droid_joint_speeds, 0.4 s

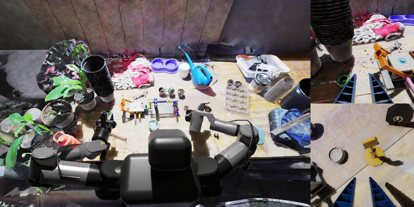R joints -66 -77 70 -123 -44 74 22, 440 -273 66, 53 -16 -83, -55 -81 -19, 22. L joints -66 107 -103 -145 -36 53 -36, 409 309 172, 94 -8 -32, -9 -100 -2, 21. Camera -89 27 1154, 51 -2 -86, -3 -100 1

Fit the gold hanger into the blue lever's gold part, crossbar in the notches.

[-0.13, 0.65, 0.30, 0.43, 0.43, 0.87, 0.27, 0.79, 0.00, -0.03, 0.00, 0.00, 0.01, 0.01, 0.01, 0.80]
